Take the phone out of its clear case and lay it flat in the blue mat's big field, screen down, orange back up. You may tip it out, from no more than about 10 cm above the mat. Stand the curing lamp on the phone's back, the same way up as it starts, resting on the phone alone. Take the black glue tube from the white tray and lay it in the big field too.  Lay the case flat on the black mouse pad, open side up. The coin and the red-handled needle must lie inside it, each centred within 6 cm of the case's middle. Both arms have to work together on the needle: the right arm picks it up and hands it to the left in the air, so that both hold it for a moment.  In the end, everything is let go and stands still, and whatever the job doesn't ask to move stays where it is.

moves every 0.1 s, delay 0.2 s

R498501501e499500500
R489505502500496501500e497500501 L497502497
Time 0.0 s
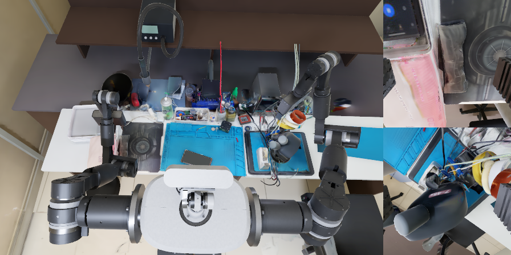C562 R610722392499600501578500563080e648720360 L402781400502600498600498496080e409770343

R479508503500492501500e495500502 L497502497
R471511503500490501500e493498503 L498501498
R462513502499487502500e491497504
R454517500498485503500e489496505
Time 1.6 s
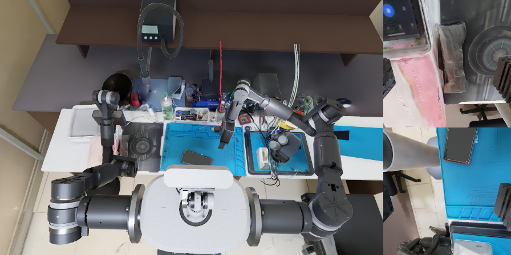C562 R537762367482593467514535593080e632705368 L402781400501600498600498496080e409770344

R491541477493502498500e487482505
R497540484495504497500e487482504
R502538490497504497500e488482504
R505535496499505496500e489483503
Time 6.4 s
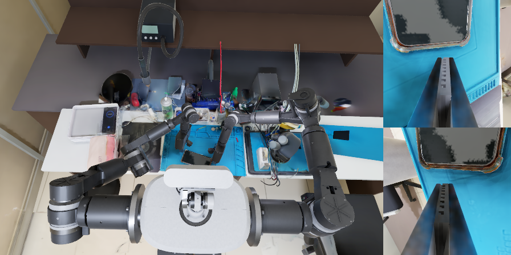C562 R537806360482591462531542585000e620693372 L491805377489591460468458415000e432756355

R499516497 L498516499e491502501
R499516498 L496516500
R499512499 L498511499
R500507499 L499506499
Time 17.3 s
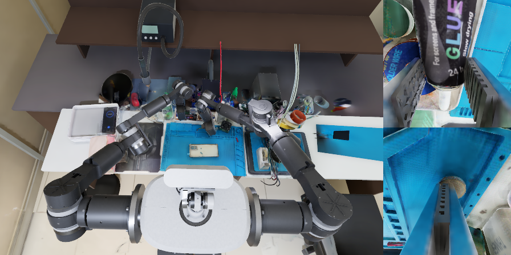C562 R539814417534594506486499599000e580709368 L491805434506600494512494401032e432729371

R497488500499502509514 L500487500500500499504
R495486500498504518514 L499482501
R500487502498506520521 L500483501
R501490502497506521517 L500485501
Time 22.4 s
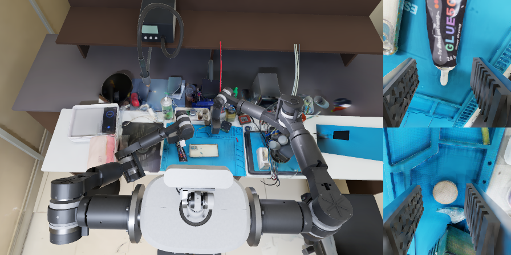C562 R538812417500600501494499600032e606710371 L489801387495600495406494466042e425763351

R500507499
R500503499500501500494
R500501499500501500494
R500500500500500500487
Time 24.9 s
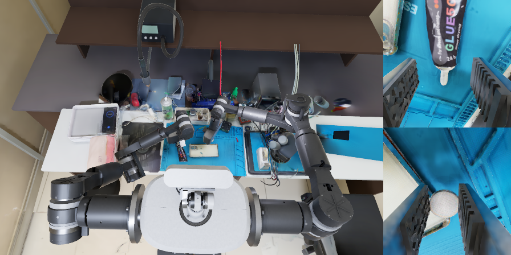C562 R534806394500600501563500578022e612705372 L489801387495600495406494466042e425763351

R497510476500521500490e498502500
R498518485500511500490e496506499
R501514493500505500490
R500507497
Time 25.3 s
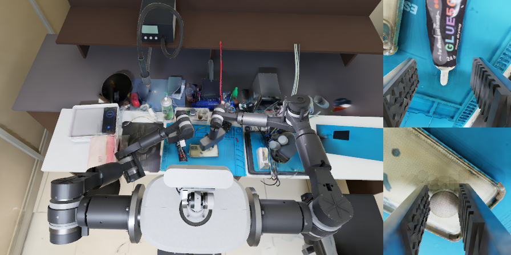C562 R533810384500600501585499552022e613706372 L489801387495600495406494466042e425763351

R500503500500500500514
R500501500500500500512
hold
hold
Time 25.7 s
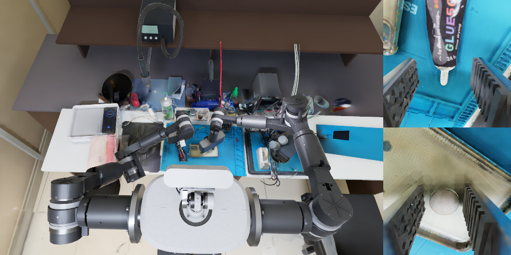C562 R533812383500600501586500552034e612708372 L489801387495600495406494466042e425763351

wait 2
R500496500 L503500498500496500500
R500492500 L506499497501492500500
R506486511503507500506 L514498493501485499500
R512481521506515500506 L521498489501478499500
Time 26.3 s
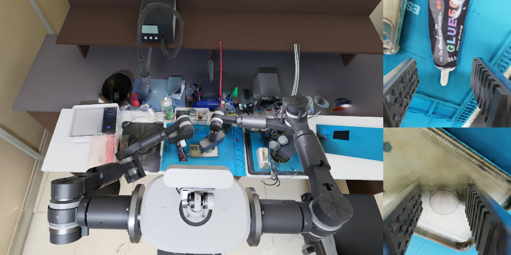C562 R533811383500600501586500552034e613706372 L490801387495600495409494460042e427764349

R520483533509522501512 L528498486501473499492
R526487541511527501511 L532497484502469499492
R529488543511529501514 L533496483502468499494
R528488544511529501511 L533496483501469499495e524499488
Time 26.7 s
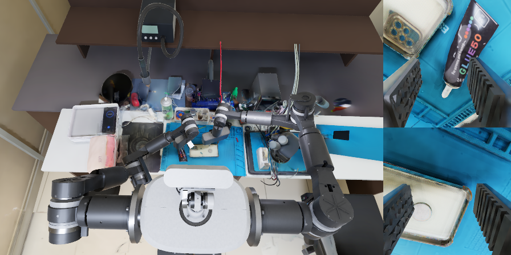C562 R541804395501599513598496521050e618701372 L499800382498600497434497425036e436766344

R528488543511528500513 L533497482501469499494e515495498
R527488542512529500511 L530496486503469500496
R524493538511526501511 L527500487503473499495
R521499533509522501508 L524504489502475500500
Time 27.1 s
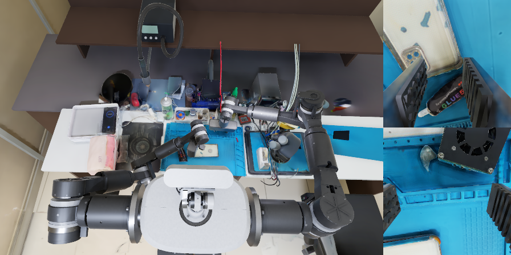C562 R553799413510595528597497475072e622698372 L512799374500600499480499402028e444765340

R512505518504512500500 L513508494501487500500
R502509504e496502501 L502509500
R500506500e498499500 L499506500
L499502500
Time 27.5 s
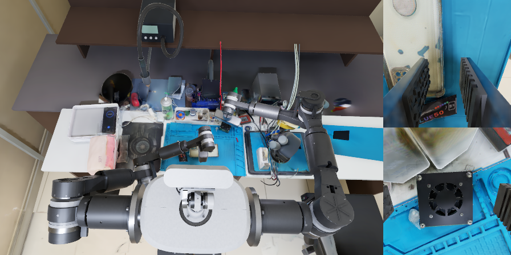C562 R560800422516593533590500455080e622698372 L519801371502600501501501400024e446763341

hold
hold
R500506500501499501500 L500506500
R499513500501498502500 L499513501
R500521499500499503500 L499520501
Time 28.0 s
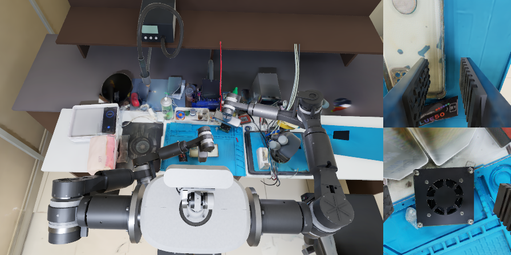C562 R559801422515593534590501456080e622699372 L519802371502600501501501400024e445764341

R500527499500499503500 L499525501
R501520498 L498518500
R501512498 L498509499
R500505500500500500460 L500504499499500500476e504503493
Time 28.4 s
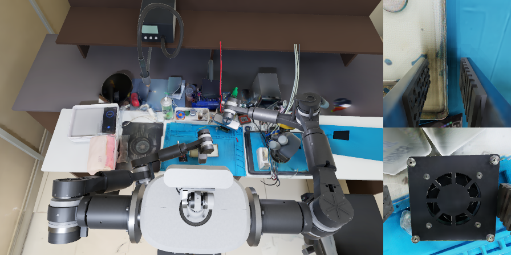C562 R558810421511593534591504458080e622703371 L519811372501600501501501400024e444766340

R500502499500500500460 L500501500500500500476e506503493
R500500500500500500460 L501500498500499500493
R500500500500500500460
R500496500500500500460 L500496500
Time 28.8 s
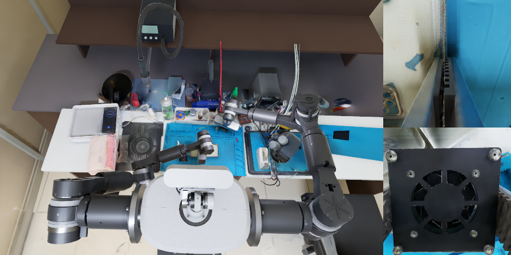C562 R558811422511593534591505458062e622704371 L519812372501600501501501400002e444767338

R500491500500500500460 L500491500
R494484493500498500490 L494482502500497500499
R488479486500496500490 L487475504500493500498
R476484472499491499490 L468481510500482500499
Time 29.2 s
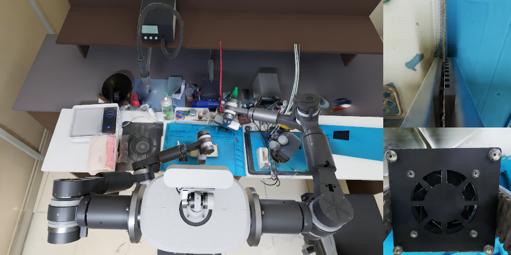C562 R558808420511593534591504459062e622702371 L517808372500600501503501400002e443767338

R467490460499487499490 L452490514500472499499
R462493456499486499490 L445495514500470500499
R462493456498487499490 L444495514500471500499
R462493455498487499490 L445496514500471500499e468511498
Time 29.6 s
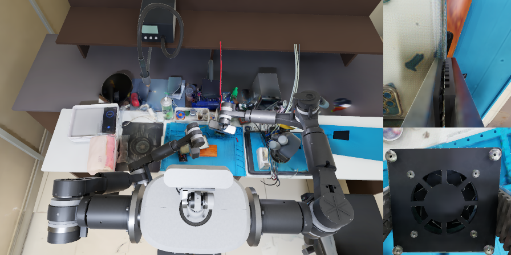C562 R545803406507594534596502474062e617699372 L500801377501600501538501408002e437771337

R462494455498486499490 L444499514500470500499e466509500
R466499460499488499490 L442502516500470500499
R470503466499490500490 L443504515500470500499
R483507480499494500490 L444506514500470500499
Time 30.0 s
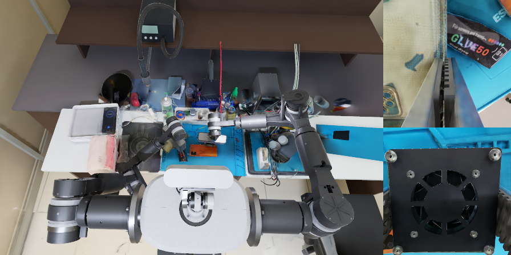C562 R530801389502594533600500492062e607699373 L476800385501600501575500434002e425775335

R495509494 L444507514500470500499e471506494
R500506499 L451510512500474500499e472505495
L456513511500478501499
L476513505499488500499
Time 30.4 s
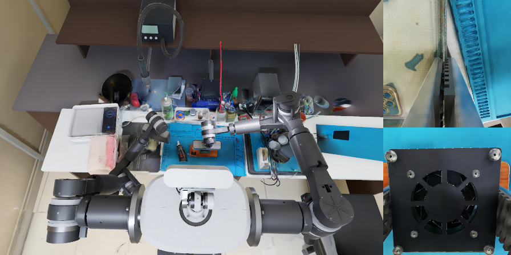C562 R525804383501595532600500497062e602700373 L454803392501600501596500472002e415779332

L494512500
L499507499
hold
hold
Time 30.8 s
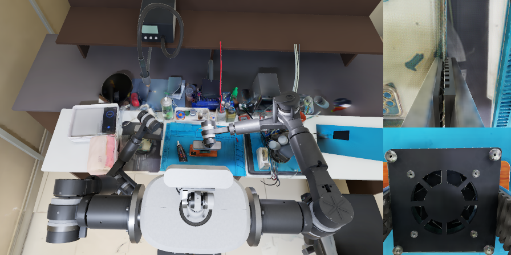C562 R525804383501595532600500497062e602701373 L448807393501600501599499483002e411780330

hold
R499505500 L500504500
R499509499 L500508500
R500512499 L499511500
R499513499 L499512500
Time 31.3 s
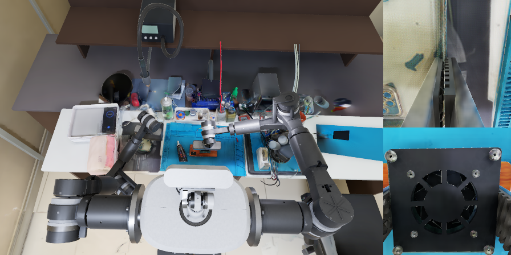C562 R525806383501595532600500497062e602702373 L448809393502600501599499483002e411781329

R500509499 L499509499
R500506499 L500505499
R500503500500500500514e502508499 L500502500500500501518e493499502
R500500500500500500513e503506499 L500500500500500500518e494499503
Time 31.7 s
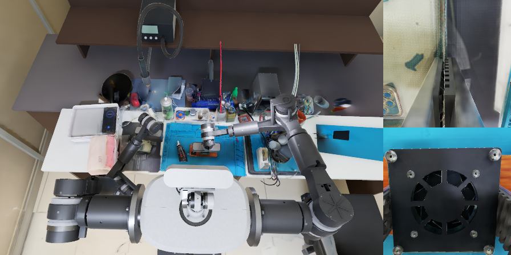C562 R525810383501595532600500497062e601705372 L448813393501600501599499483002e410781328

R500501499499500500508 L498500500500500500508
hold
hold
hold
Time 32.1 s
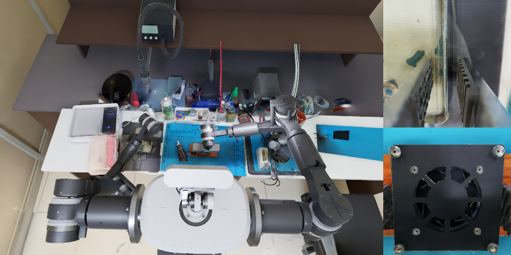C562 R524810383501595532600500498076e602706372 L448813393501600501599499483020e408781328

R500495500 L500495500
R500490500 L500490500
R502478501 L506478503500499494500
R505468502 L511468507500499488500
R529479512495504500485 L521466514499498476500
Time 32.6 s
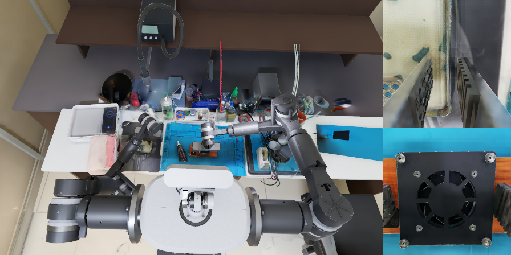C562 R525805383501595531600500498076e605703372 L448809393504600500599496483020e410780329

R552493519491508499485 L530468519498496466500
R564500524490510498482 L530468520498495464505e507496503
R565501523490510499485 L530467519497496464505e503496503
R565501523490510499481 L527468520497496465500
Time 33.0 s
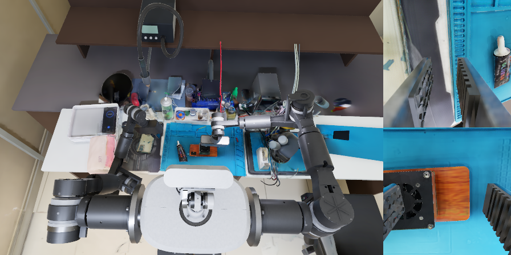C562 R543800387504598520600498491053e619698372 L461794399548588497587452487023e415779331

R565501523490510499485 L527468520497495465500
R558505521491509499485 L527469519497495466500
R552509518491508499488 L527471518497496467500e501501497
R529511509495505499495 L519480512498498476500e491503497
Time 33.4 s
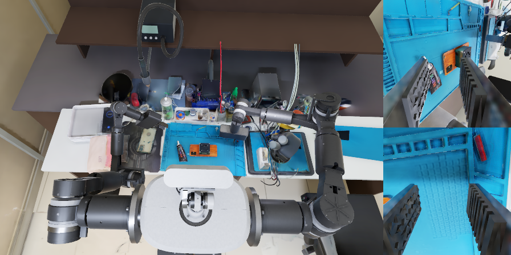C562 R569801395506600504598495479029e638698367 L473780407586551497551414495025e418777331

R509512503 L508491507499499487500
R500507499 L504496504499499494500
Le495501499
Le494501499
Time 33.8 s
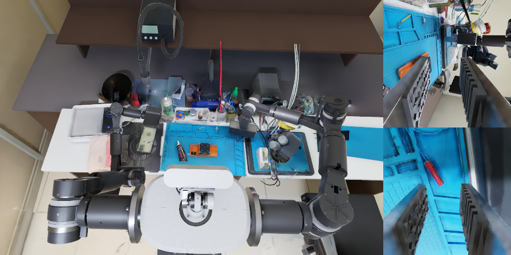C562 R577805397507600499596493474025e644699365 L479774411596528498528404498025e418778331

hold
hold
hold
R499504500
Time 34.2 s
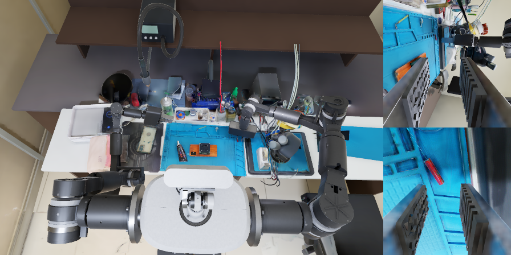C562 R577805397507600499596493474025e643700365 L480773411596527498527404498025e418778331

R498509500
R498515499
R498519499
R499516499
R500511499
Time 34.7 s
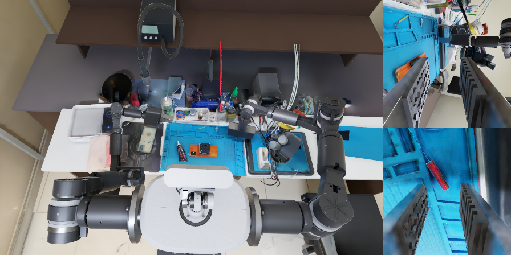C562 R576810398507600499596493474025e642703366 L479773411596527498527404498025e418778331

R500507499
R500505499
R502502500500500500493
R505501500500500500493
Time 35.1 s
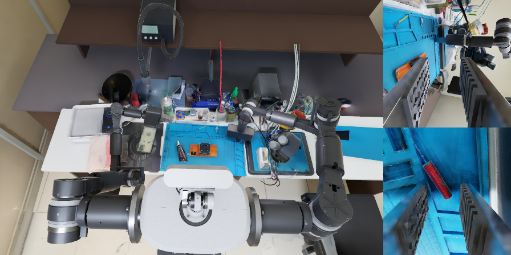C562 R576814397507600499596493474025e641705365 L479773411596527498527404498025e418778331

R506500499500500500493
R506500499500500500494
R504502500
R502504500
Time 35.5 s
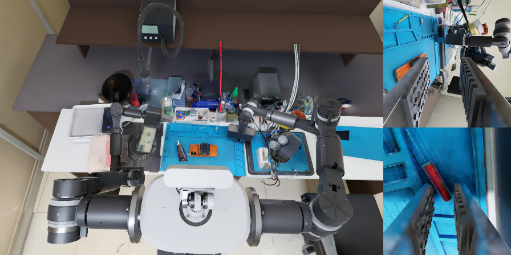C562 R577814397507600499596493474014e642705365 L479773411596527498527404498025e418778331

R501502500500500500486
R500501500500500500487
R503502499500500500495
R501500499500500500495
